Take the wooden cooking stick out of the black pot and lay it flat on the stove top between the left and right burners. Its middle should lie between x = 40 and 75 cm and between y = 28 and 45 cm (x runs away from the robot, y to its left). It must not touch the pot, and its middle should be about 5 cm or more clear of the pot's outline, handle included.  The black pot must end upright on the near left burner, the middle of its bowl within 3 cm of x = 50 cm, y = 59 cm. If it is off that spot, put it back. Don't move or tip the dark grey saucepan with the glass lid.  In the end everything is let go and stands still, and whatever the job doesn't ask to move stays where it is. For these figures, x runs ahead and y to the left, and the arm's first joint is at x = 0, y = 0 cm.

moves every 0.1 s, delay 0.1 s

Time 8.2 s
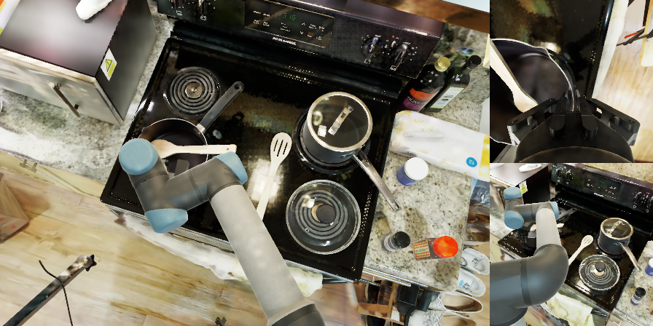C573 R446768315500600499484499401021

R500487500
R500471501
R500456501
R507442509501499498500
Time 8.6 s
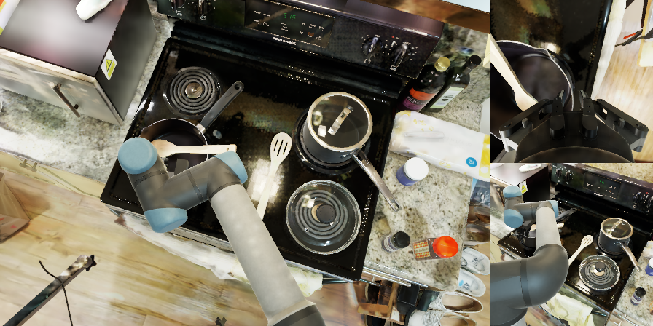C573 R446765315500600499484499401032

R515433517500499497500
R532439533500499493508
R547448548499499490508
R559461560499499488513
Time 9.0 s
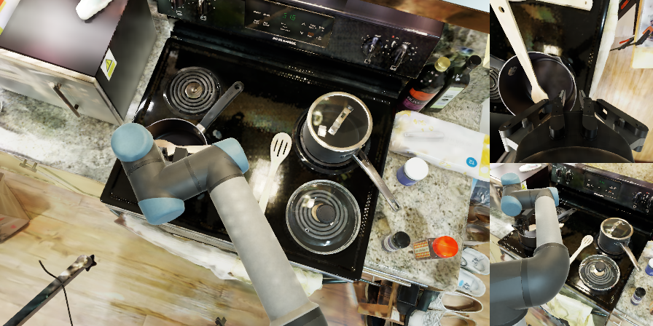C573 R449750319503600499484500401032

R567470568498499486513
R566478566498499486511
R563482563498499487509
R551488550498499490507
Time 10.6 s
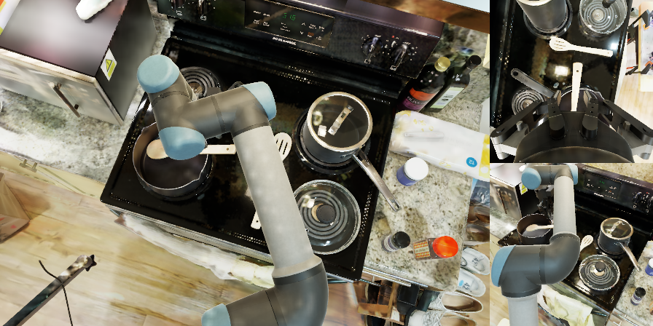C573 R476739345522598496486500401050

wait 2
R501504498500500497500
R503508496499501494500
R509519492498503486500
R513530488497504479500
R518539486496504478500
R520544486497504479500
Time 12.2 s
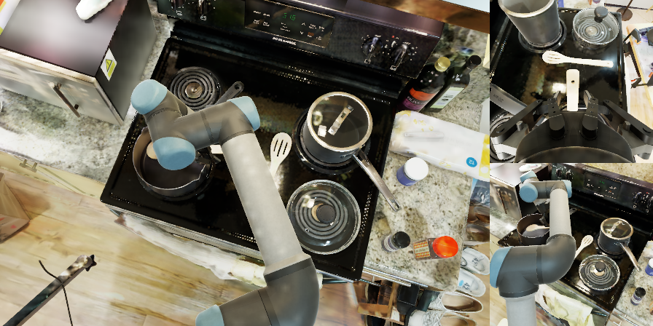C573 R483756340545589491481499402045

R500497499501500500461
R500497499500500500474
R500498500500500500478
R500499500500500500478
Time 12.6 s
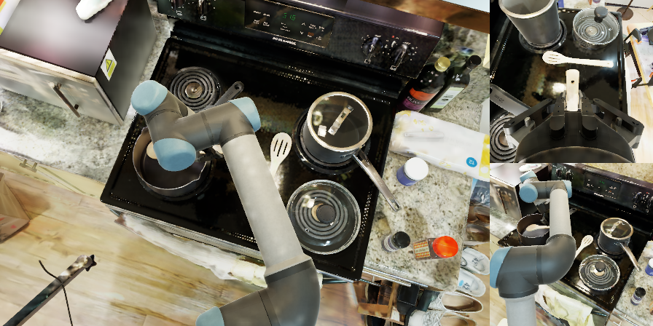C573 R483755340545589491481500402023

R499499500500500500478
hold
R503495499500500502490
R507490499501500504490
R518487497503500515490
R529485495504500524490
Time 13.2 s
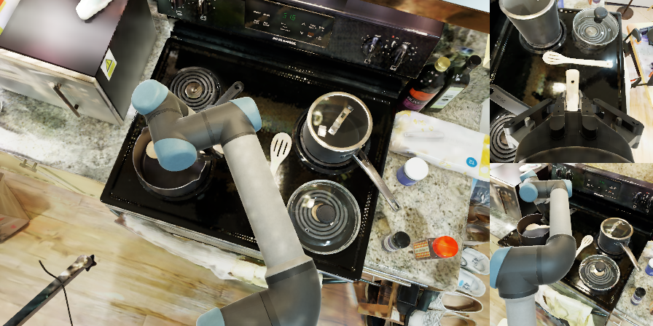C573 R484754340543590492481500402023

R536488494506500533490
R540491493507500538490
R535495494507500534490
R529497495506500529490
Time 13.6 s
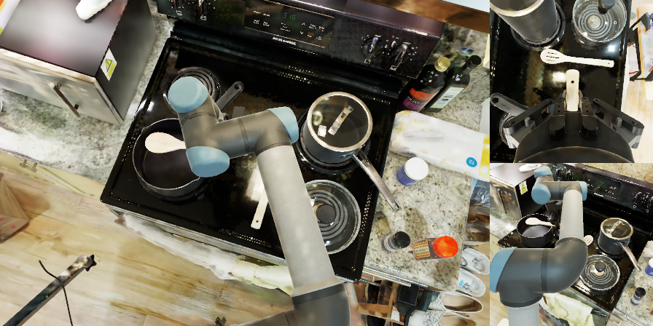C573 R491751339521598495481499402023

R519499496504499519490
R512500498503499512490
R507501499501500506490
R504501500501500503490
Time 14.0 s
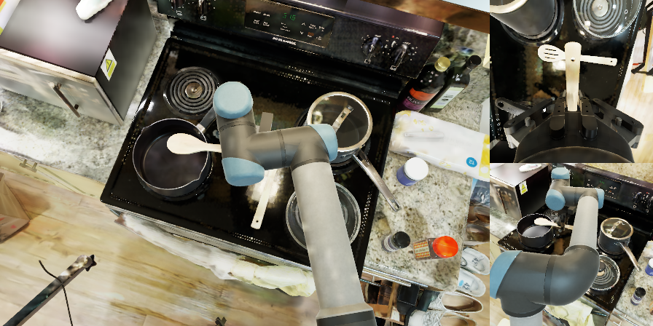C573 R497750338502600499481500402021

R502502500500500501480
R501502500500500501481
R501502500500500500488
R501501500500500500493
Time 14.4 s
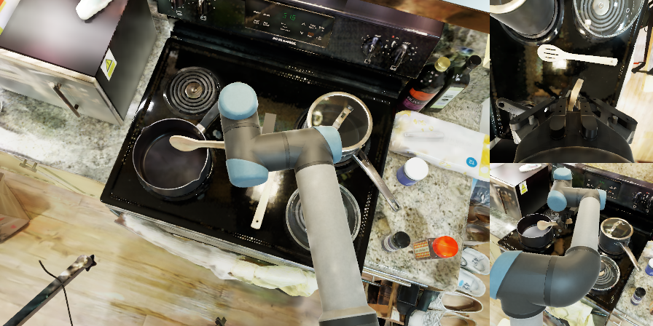C573 R497750338500600500481500402006

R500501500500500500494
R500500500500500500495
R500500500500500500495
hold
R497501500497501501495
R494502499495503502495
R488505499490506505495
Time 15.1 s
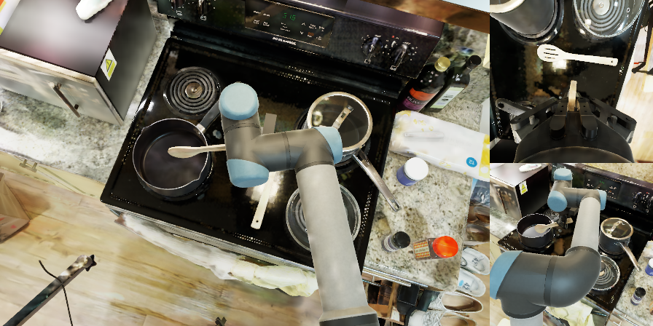C573 R497750337500600499481499402005

R483508499486508507495
R480512499483510508495
R478516500481511509495
R478519500481511509495
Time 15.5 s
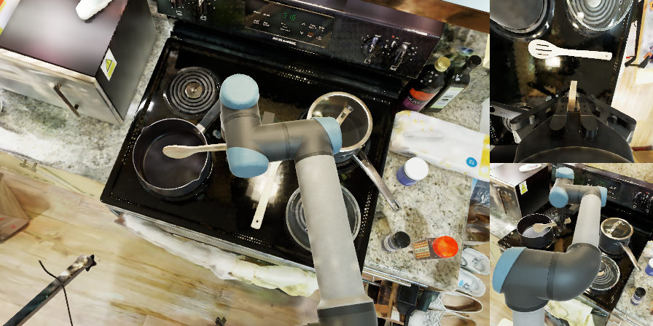C573 R494751337494599490476489404005

R478521500481511508495
R481521500484509507495
R483519500486508506495
R488515500490506504495
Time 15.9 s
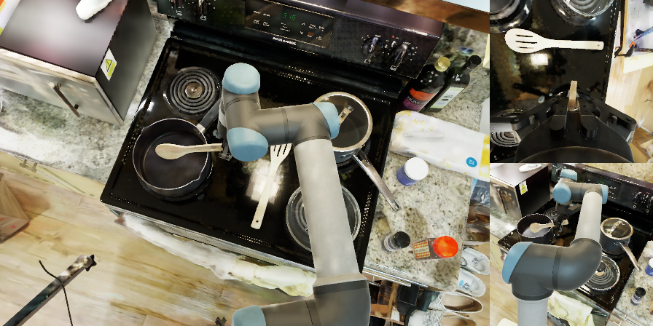C573 R489756337486596476469473409005

R493510500493504503495
R496507500496502502514
R498504500498501501513
R499503500499500500529
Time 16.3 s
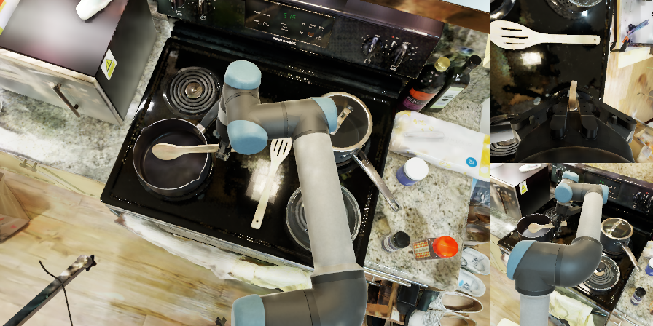C573 R487758337482594471467466412005

R500503501499500500529
R500502501499500500540
R500501501499500500535
R500500500500500500526
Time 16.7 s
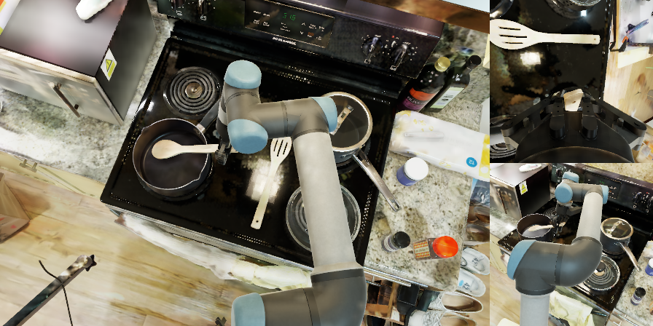C573 R486759337482594470466465412031

R500500500500500500520
R501495501500500500510
R502489503
R505475507
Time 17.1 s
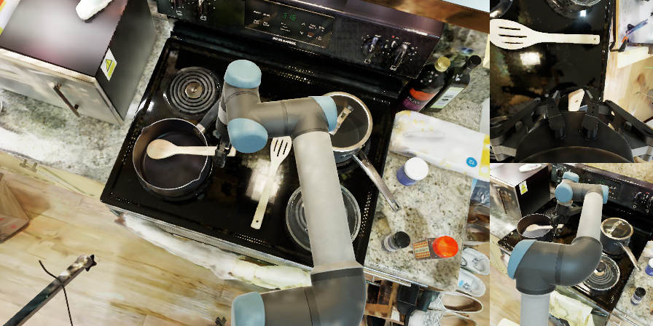C573 R486758337482594470466465412054

R507463512
R503455513504497494500
R497450514508493489500
R488455510513488482500
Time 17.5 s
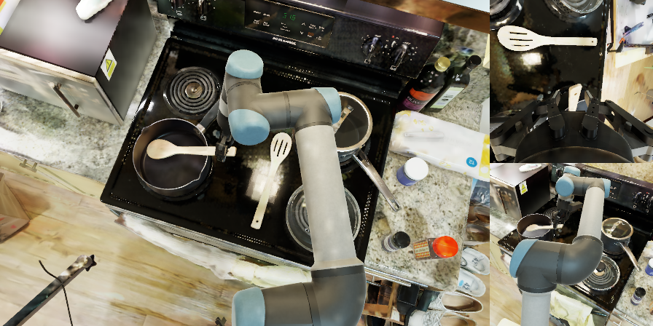C573 R488751339483594470466466412054

R479462507517484476500
R475469504519482474500
R472474502519482473500
R476479502516485477500
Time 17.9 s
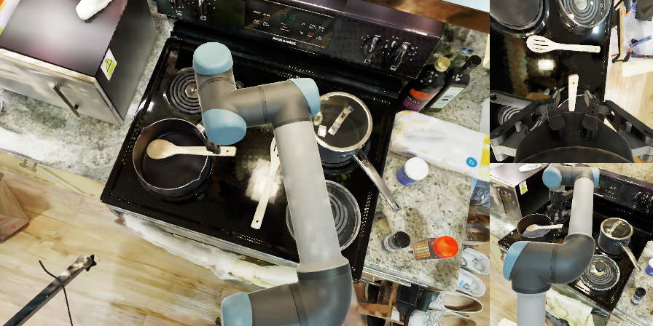C573 R484742342503598481473482405054

R480482501513488481500
R486487501509492488500
R491492500506495493500
R494495500504497496500
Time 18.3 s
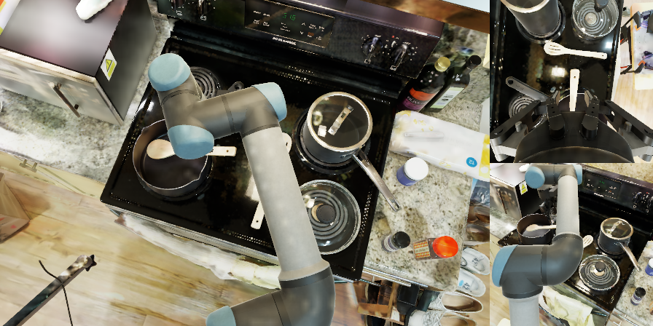C573 R479738342521598493481497402054

R496497500502499498500
R497497499
R498497499
R499498499
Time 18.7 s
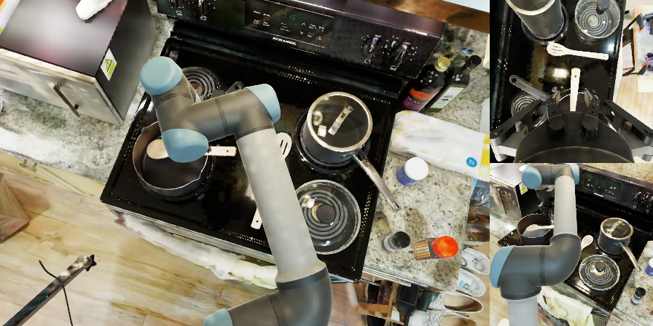C573 R478737342523597495483499401054

hold
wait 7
R501505500500500498500
R502510499499501495500
R504525496498502488500
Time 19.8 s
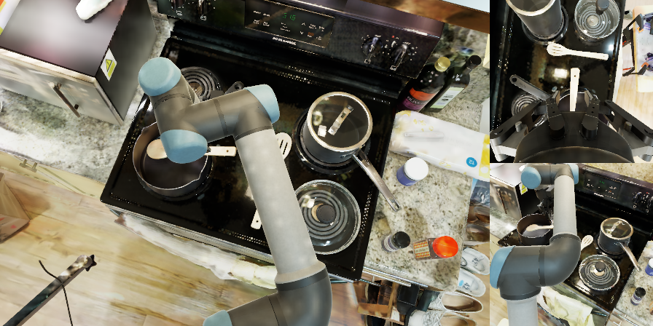C573 R478737342524597496483500401054

R506539493496504481500
R510549492496504480500
R513555492496504481500
R513548493497503486500
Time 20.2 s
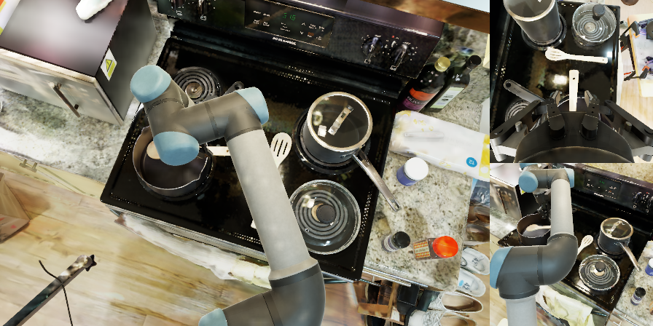C573 R480744341535593493480500402054

R513541495498502491500
R509529497498501495500
R506520498499500497500
R503512499499500498460
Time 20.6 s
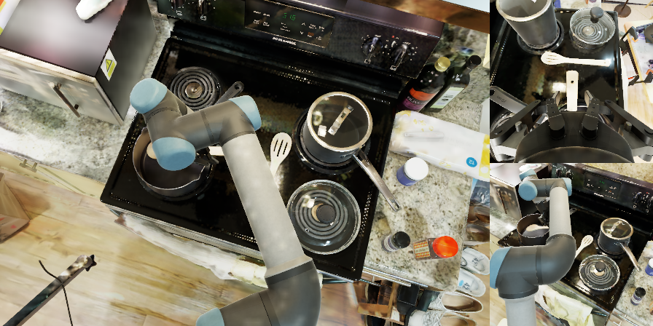C573 R483753339543590490478500402054

R502507500500500499460
R501503500500500499460
R500502500
R500501500500500500460
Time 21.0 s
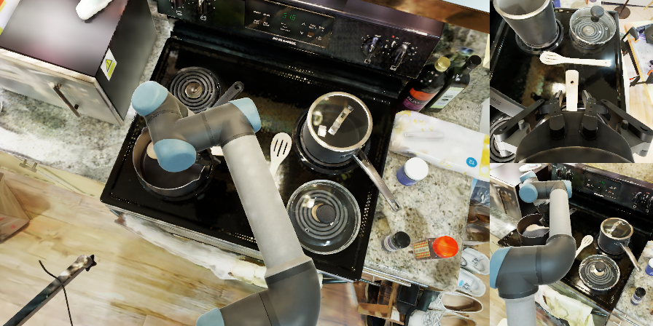C573 R483755339544589490478500402037

R500501500500500500470
R500501500500500500478
R500501500500500500478
R503496499500500502478
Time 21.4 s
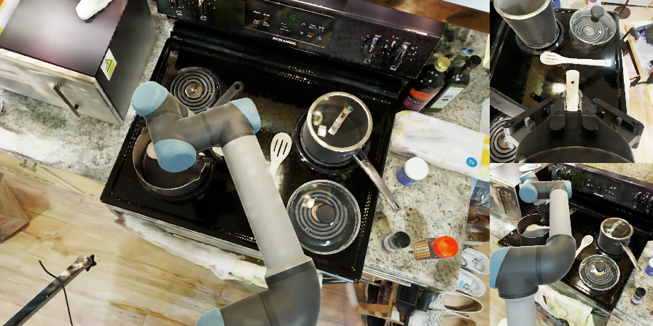C573 R483755339544589490478500402023

R507491498501500505490
R518486496503500515490
R528482494505500524490
R535484493507500532490
R539486492508500538490
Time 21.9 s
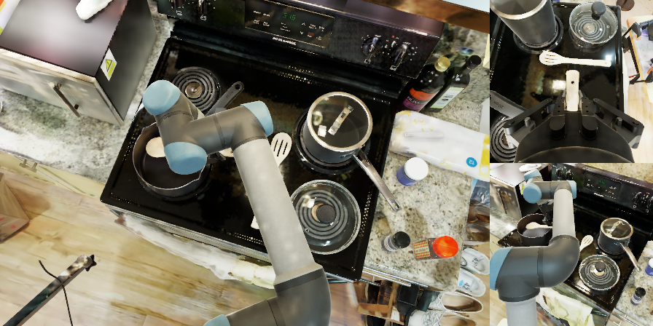C573 R487753338535593492478500402023

R534490493508500534490
R528492494507500529490
R519494496505500519490
R511496498503500512490
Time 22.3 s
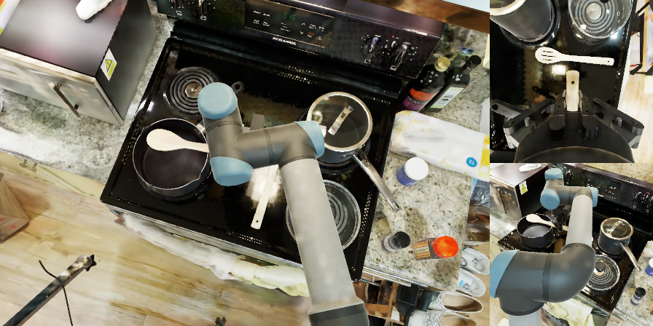C573 R495751336508600497478499403023

R506497499502500506490
R503498500501500503490
R502498500
R501498500
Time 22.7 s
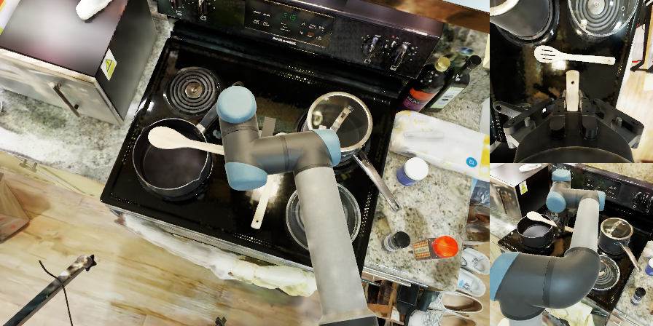C573 R497751336501600499478500403023

R501498500
hold
hold
hold
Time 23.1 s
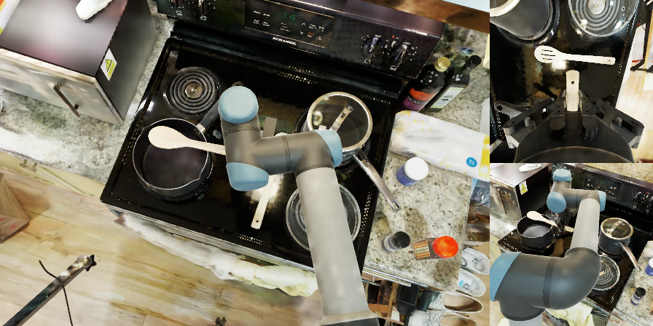C573 R497750336500600500478500403023

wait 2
R499500498500503500490
R499500497500507500490
R498500491500517500490
R498501486500526500490
R496501480500538500490
R495501475500547500490
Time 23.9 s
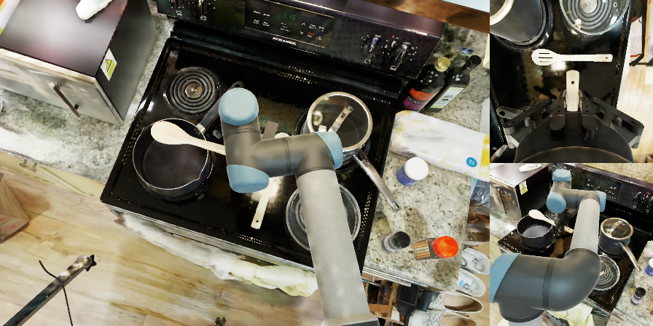C573 R497750334500600500466500406023

R495501472500553500490
R494502469500557500490
R494502468500559500490
R494502468500560500490
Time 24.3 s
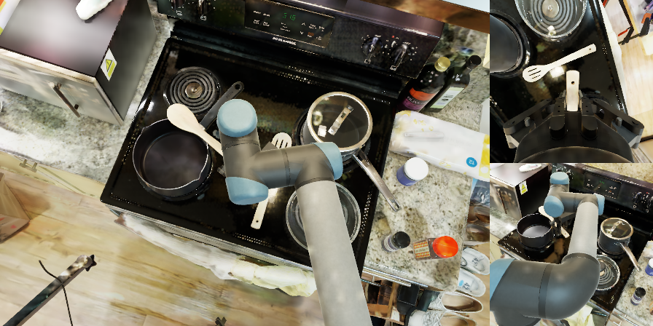C573 R497750328500600500431500428023

R494504468500560500490
R494506468500560500490
R494511469500559500490
R494516469500558500490
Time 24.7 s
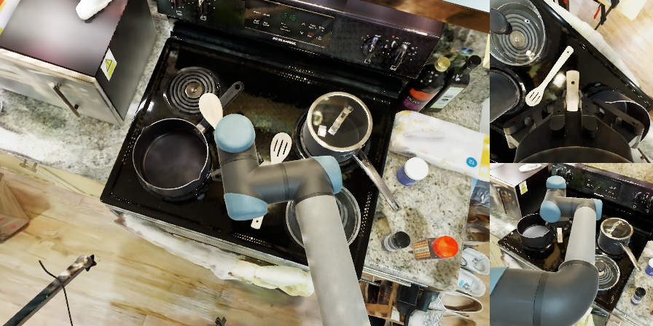C573 R495751320500600500404500470023

R494532471499553500490
R494547474498548500490
R495564481498535500490
R496575487497523501490
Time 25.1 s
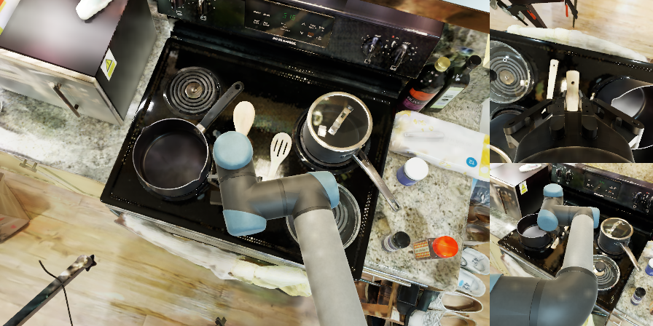C573 R494757314500600499401500515023

R497573492497513501490
R498568495498506501490
R499554497498503500490
R500542498
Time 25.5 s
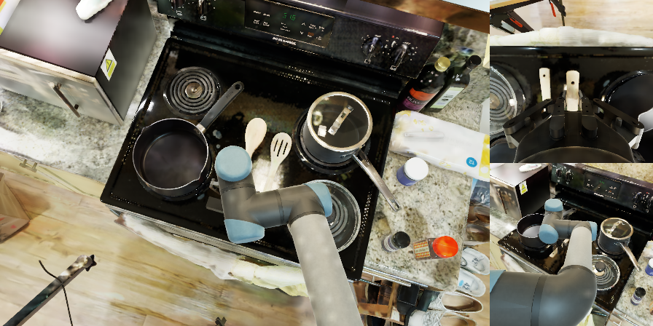C573 R494774311499600497404500529023

R500528499
R500518499
R500511499
R500507499
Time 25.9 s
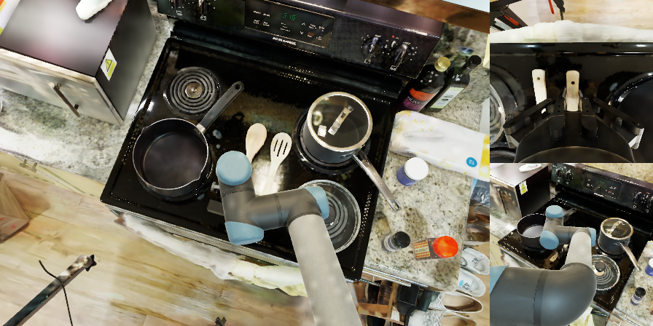C573 R494781311499600497405500530023

R500505499
R499504500
R499503500
hold
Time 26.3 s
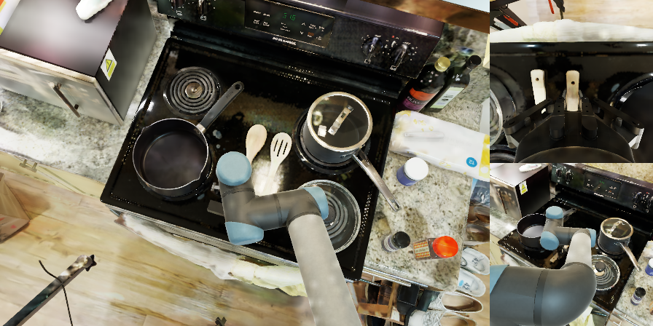C573 R494782311499600496405500530023

hold
hold
hold
hold
R500498500500500500518
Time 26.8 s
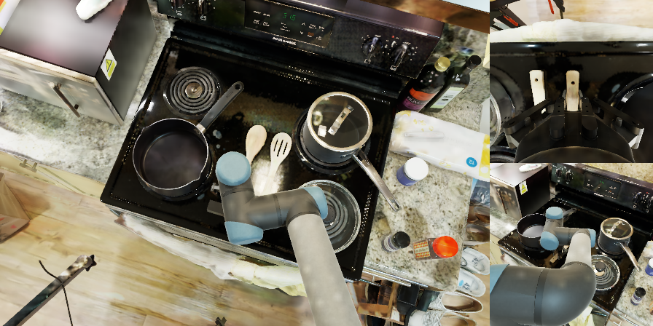C573 R493783311499600496405501531023

R500498500500500500518
R500498500500500500518
R500498500500500500518
R500491500501500500515
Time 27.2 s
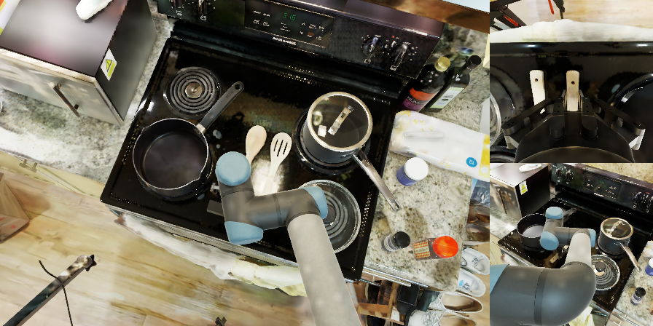C573 R493783311499600496405501531032

R500485500
R500465499501500500510
R499447497500500500510
R498432493500500500536
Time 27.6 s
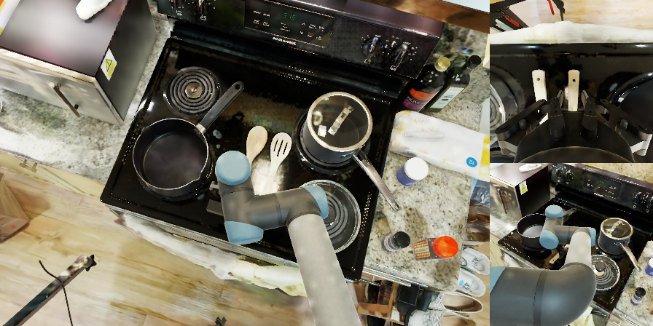C573 R493779311499600497405500530040

R497422489500500500536
R497431488500500500538
R497442489500500500535
R498461492500500501524
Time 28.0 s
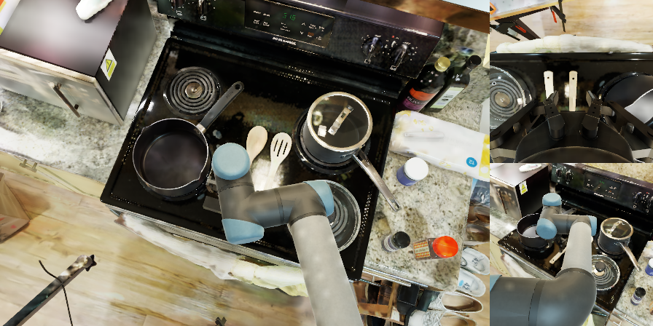C573 R493763309499600496405501530067

R499476495500500501511
R499487497
R500494499
R500497500
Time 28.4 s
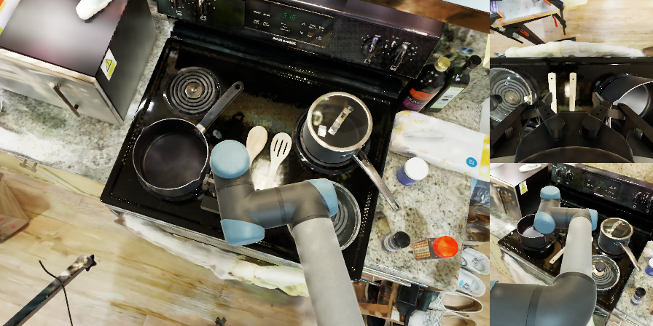C573 R492755307499600496405500530085

hold
hold
hold
hold
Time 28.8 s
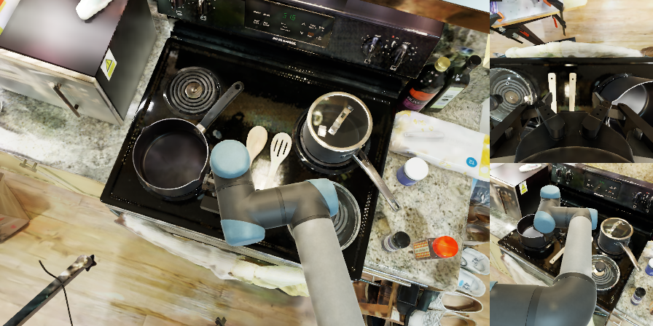C573 R492755307499600496405500530085

hold
hold
hold
hold
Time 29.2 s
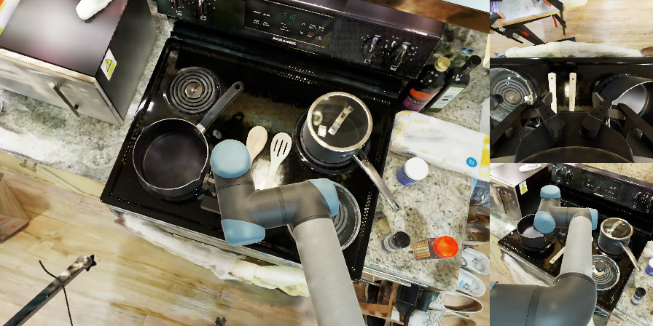C573 R492755307499600496405500530085

hold
hold
hold
hold
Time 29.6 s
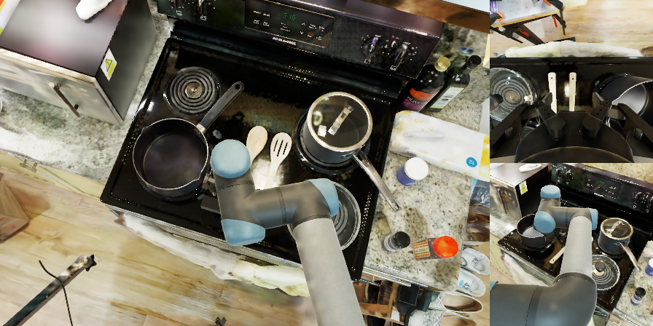C573 R492755307498600497405500530085

hold
hold
hold
hold
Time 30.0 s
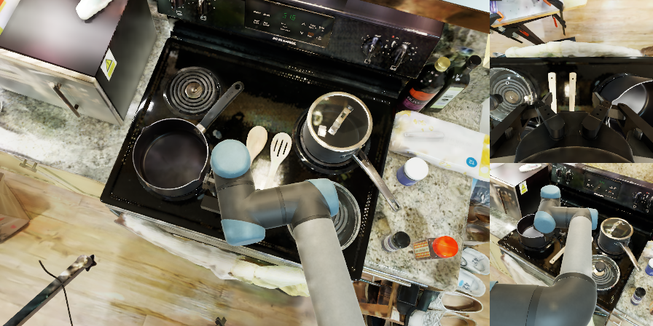C573 R492755307498600497405500530085

done
